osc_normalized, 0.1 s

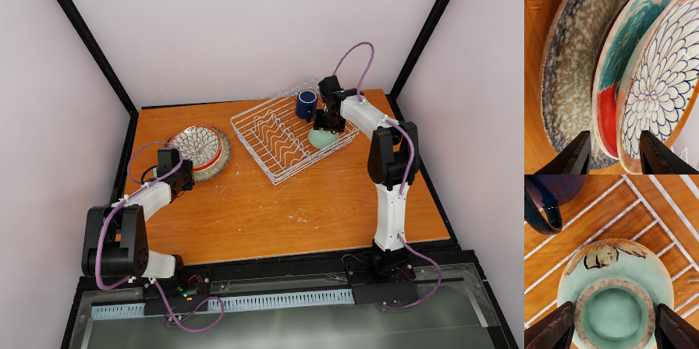R 502 -221 97, 40 -6 -92, -19 -98 -2, 54. L 362 283 80, 69 -5 -72, 72 -3 69, 31. Camera -161 36 883, 52 -1 -86, -6 -100 -3

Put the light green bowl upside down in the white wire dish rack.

[-0.003, 0.000, -0.016, 0.000, 0.000, 0.000, 0.69, 0.006, 0.002, -0.008, 0.000, 0.000, 0.000, 0.32]
